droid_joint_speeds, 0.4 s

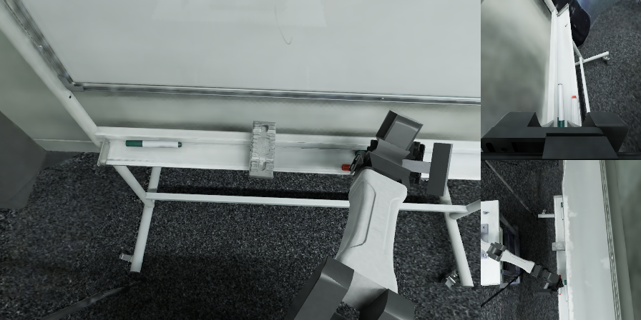R joints -30 150 126 -20 23 67, 561 -355 75, 39 -66 -64, -83 6 -56, 27. Camera 240 -28 695, 45 -1 -89, 0 -100 1

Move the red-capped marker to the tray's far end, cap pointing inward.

[0.00, 0.07, -0.03, 0.03, 0.00, 0.00, 0.63]
